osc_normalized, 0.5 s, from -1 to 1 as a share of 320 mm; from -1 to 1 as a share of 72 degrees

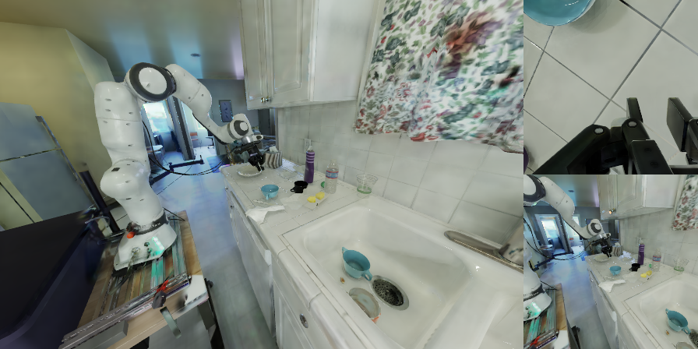R 603 60 326, 21 -29 -93, -39 85 -35, 26. Camera 154 -693 656, 47 79 -39, 84 -54 -6

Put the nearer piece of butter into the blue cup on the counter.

[0.113, -0.435, -0.002, 0.111, 0.054, -0.146, 0.36]
